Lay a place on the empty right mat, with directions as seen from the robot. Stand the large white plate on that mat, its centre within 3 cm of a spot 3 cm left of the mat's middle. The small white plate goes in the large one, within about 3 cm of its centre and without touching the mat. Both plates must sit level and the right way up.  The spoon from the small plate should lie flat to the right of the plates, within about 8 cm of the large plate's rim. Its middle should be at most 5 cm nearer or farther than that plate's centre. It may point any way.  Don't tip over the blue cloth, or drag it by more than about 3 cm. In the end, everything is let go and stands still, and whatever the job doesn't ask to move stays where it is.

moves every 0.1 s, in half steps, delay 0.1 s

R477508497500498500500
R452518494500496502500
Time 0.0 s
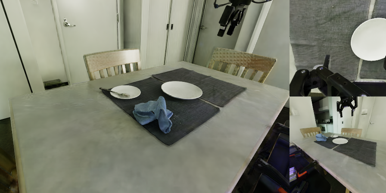C528 R587516415492599514426504433088e632406303

R425526491500492502493
R408534490500492502493
R400536492501492504495
R399536496501494504495
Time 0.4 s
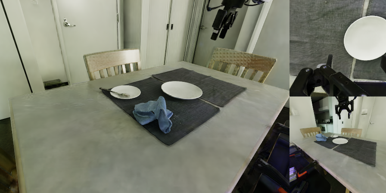C528 R576520412491599514430504429081e629407306

R400534500501494504495
R398532503501494504500
R420524506
R420524506501496504495
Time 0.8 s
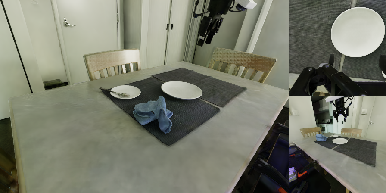C528 R564525410490599514433503426076e624408309

R415524505501496504495
R407528503501496504500
R421522504
R417524503499496504495
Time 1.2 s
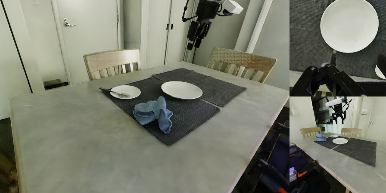C528 R553529409489598514436503424070e619410313

R413526504499496504495
R405528503501494504500
R420524506
R417526505501496504495
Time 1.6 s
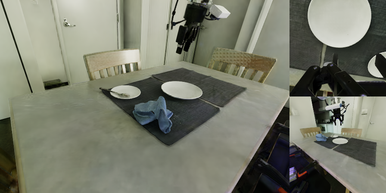C528 R542532407487598513439503421065e613412316

R413528504501496504495
R402530502499496506500
R419524502499496504500
R415526503499496504495
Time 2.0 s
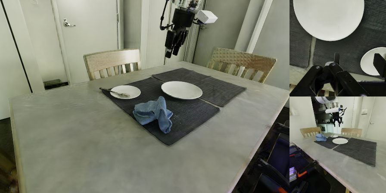C528 R531537406486598513442502419060e607415320

R411526504501496504495
R401530504501496506500
R417524503
R413528504501496504500
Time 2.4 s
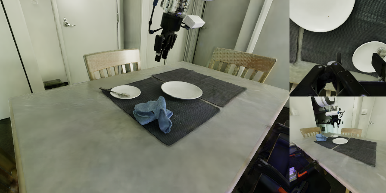C528 R520540405485598512445502417055e601419323

R411528504501496504500
R401530504501494504500
R417524505
R413528504501496504491
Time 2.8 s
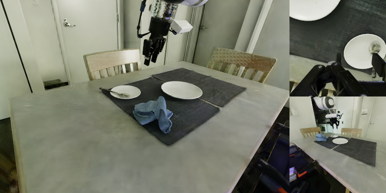C528 R509544403483598512448501415055e595423326

R411530504501496504491
R400534502501494504493
R417528505
R415532503501496504495
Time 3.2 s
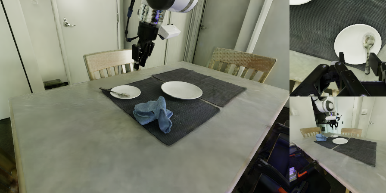C528 R498549402482598511451501413046e589429328

R413536504500494502495
R405538503500494502500
R421532504
R423536504500496502495
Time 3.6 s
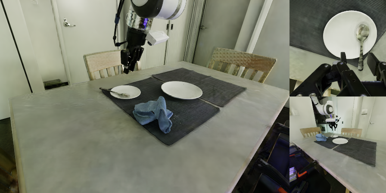C528 R487554400480597511454500411041e583435330

R427536505500496500495
R431532504500496500500
R436530505500496500500
R448524505
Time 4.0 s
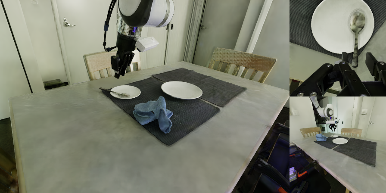C528 R478559400478597510457500410036e578442332

R456520505500496498500
R464516505
R470512504
R475510505
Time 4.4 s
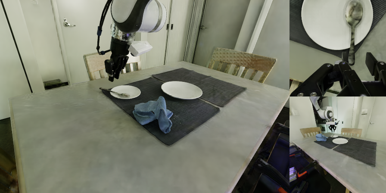C528 R472562399477597510458499409036e575447333

R476510503
R476510503499498496500
R476510503
R482506504
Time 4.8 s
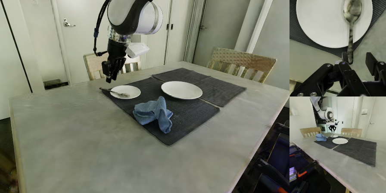C528 R469564399477597510459499409036e573450333

R487504505
R491500506
R495498505
R495498503
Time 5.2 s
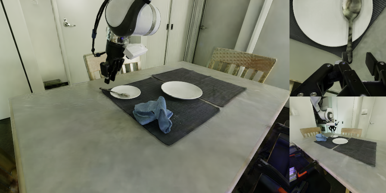C528 R468565399476597509460499409036e572452334

R496498503
R496500503
hold
hold
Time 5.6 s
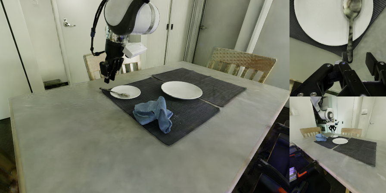C528 R468564400478597509460500408036e572453334

hold
hold
hold
hold
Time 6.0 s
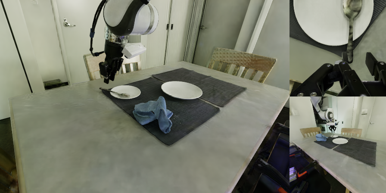C528 R467565400478597509460500409036e572453334

hold
R493512506503498504495
R482528512504496507495
R475542517504494511493
R470550521507494513500
R471546520507494515500
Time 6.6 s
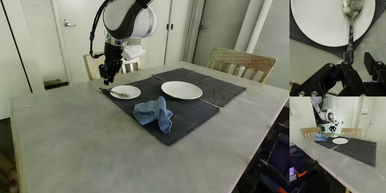C528 R466568400477597510460500408029e571456335

R475540519504494511500
R479530519504494509500
R483522518504494507500
R483516518504494507500
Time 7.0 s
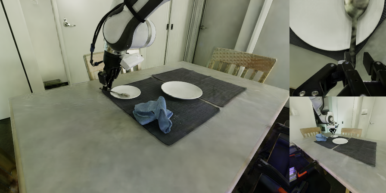C528 R464574401475596511460500408028e569461336

R487516515504494507500
R487516515504494507500
R488518513504494507500
R488516513504494507500
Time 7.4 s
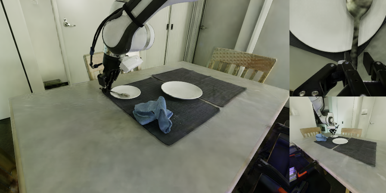C528 R463577402475596511460500408028e568463336

R490510512502494508500
R490506512502494508500
R492500512504496507500
R492500512504496507500
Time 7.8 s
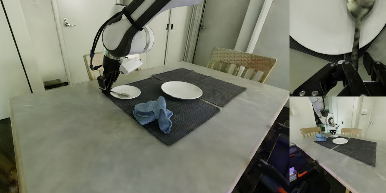C528 R463579402475596511461500408028e568465337

R494498509504496507500
R494500509503496505500
R495500507501496506500
R499502504
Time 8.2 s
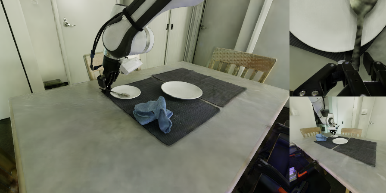C528 R462578403473596512461500408028e568466337

R500500502500498502473
R502500500500500500473
R499500496498500500476
R499498494498500500486
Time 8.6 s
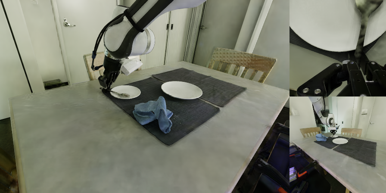C528 R462579404472595512462500407014e569466338

R499498496498500500488
R502500498500500500488
R502500498500500500488
hold
hold
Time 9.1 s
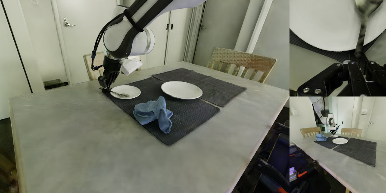C528 R462579403471595512463500407013e569466338

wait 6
R504476501
R506452501
R534426515500504498490
R561406530500506498490
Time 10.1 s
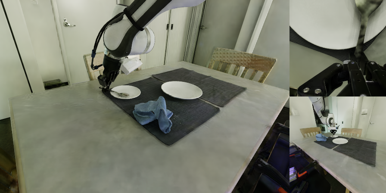C528 R461577404471595512463500407013e569464338

R588422541497508496490
R605448546497510496490
R611472544497510496490
R583488526497506496490
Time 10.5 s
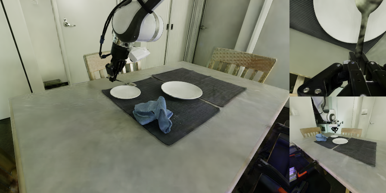C528 R471567411471595514459500409013e574455338

R576492523498506498490
R572490524498506500490
R580488532498506500490
R564486525
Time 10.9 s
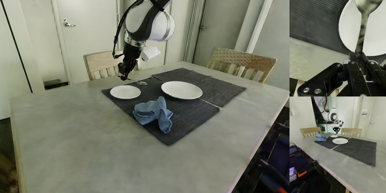C528 R483567416473595514455500411013e579450341

R567486529498506500490
R569484529498506500490
R576486533498508502490
R560486524
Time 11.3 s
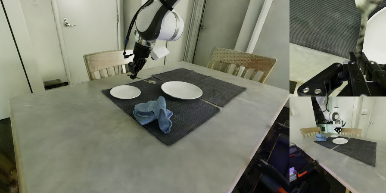C528 R493567422474595515452501412013e583447343

R563486526498506502490
R565486527498506500490
R572484532498506502490
R556484523
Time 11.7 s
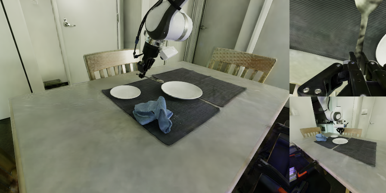C528 R504568428474595516449501414013e587445344

R559484527498504502490
R563484528498506502490
R570486534498506502490
R554486526
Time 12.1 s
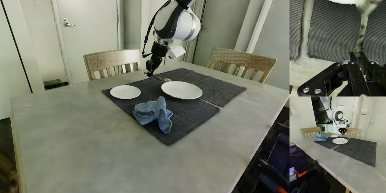C528 R514567433475595517446501416013e591443346

R557486527498504502490
R559486531498506502490
R568486535498506502490
R552484526
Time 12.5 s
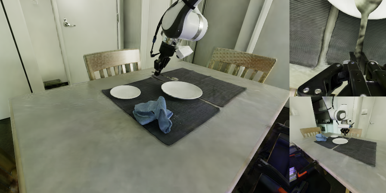C528 R524568439476595518443501418013e595442349

R557484529498506502490
R559484531498506502490
R567486537498506502490
R553486528
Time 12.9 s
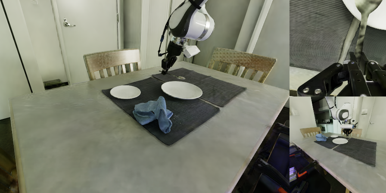C528 R534567444476595519440501420013e599441350

R555486529498506502490
R557486531498506502490
R567486535498506502490
R551486528
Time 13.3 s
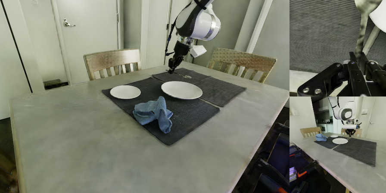C528 R544567450477595520437501422013e603441352

R556486531498504502490
R558486533498506502490
R565486538498506502490
R549486531
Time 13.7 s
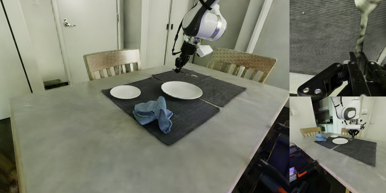C528 R555567455478595521434501425013e607441354

R554486534498504502490
R557486537497506505490
R564486544497506505490
R547486537496504503490
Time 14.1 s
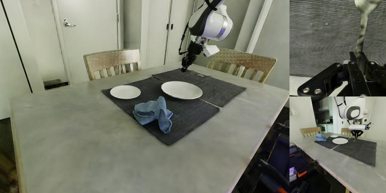C528 R565567460479595522431502427013e611441356

R549488541496504503490
R550492543495504503490
R561494549495506503490
R545496542495504503490
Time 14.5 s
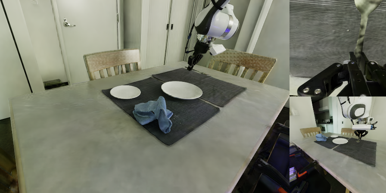C528 R575566465480595524429502430013e615441357

R550500545495504503490
R553502548496504503490
R562504555496506503490
R548504545496504503490
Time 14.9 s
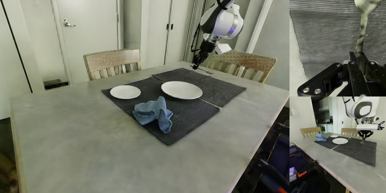C528 R585565470480595524426502432013e619442359

R549516547495504503490
R544526544495504503490
R535530542495504503490
R526538536
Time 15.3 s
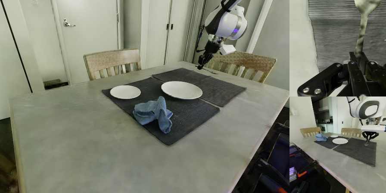C528 R594567475481595525424502435013e622445361

R514542530
R507540525
R502536522
R501524522
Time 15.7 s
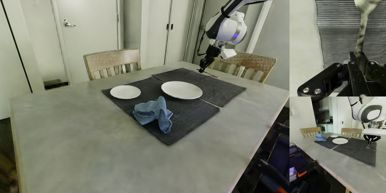C528 R597574477481595524423501436013e623449364

R498518521
R496516521
R496516519
R496520519
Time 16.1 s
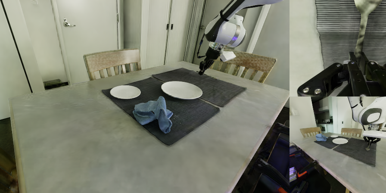C528 R598576477481595523424501436013e623451365

R496520519
R496516519
R494510522
R494504522
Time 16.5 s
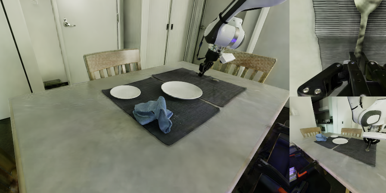C528 R598579477481596522424500435013e623453366

R494500522
R494500522
R496500521
R495502517
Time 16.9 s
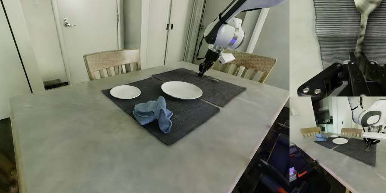C528 R597579478481595523424500435013e623454367

R496502511500500502515
R499502504500498500515
R498500500498498500515
R499500496498498500506
